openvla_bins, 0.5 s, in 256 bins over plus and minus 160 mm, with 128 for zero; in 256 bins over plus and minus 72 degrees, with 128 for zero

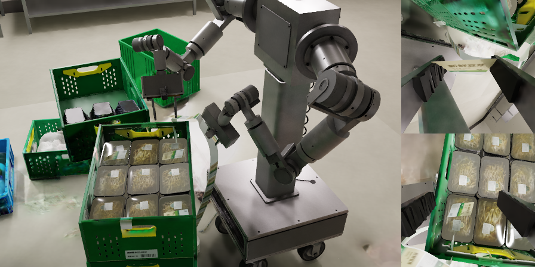R -141 -70 1815, 9 99 9, -98 11 -15, 76. L 51 15 1845, -19 36 91, -59 -78 19, 53. Camera 1905, 0 -83 -56

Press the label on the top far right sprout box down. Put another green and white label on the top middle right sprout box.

134 124 125 128 123 124 203 78 120 73 149 113 75 125
